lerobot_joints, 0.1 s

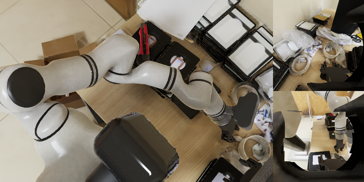R joints 23 64 -100 -104 -80 -85 122, 256 -191 203, -2 47 -88, 100 5 0, 61. L joints -66 -122 127 49 123 45 -167, 387 -134 41, 22 -49 -84, -91 -41 0, 33. Camera 40 -37 1011, 21 22 -95, 73 -69 0
{"right_j1.pos": 23.0, "right_j2.pos": 64.0, "right_j3.pos": -99.8, "right_j4.pos": -104.4, "right_j5.pos": -79.9, "right_j6.pos": -85.2, "right_j7.pos": 121.7, "right_grip.pos": 98, "left_j1.pos": -65.7, "left_j2.pos": -122.0, "left_j3.pos": 127.3, "left_j4.pos": 48.9, "left_j5.pos": 123.4, "left_j6.pos": 45.0, "left_j7.pos": -167.3, "left_grip.pos": 54}

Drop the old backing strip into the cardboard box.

{"right_j1.pos": 23.0, "right_j2.pos": 64.0, "right_j3.pos": -99.8, "right_j4.pos": -104.4, "right_j5.pos": -79.9, "right_j6.pos": -85.2, "right_j7.pos": 121.7, "right_grip.pos": 100, "left_j1.pos": -66.5, "left_j2.pos": -121.6, "left_j3.pos": 129.1, "left_j4.pos": 48.5, "left_j5.pos": 121.8, "left_j6.pos": 44.0, "left_j7.pos": -167.9, "left_grip.pos": 53}
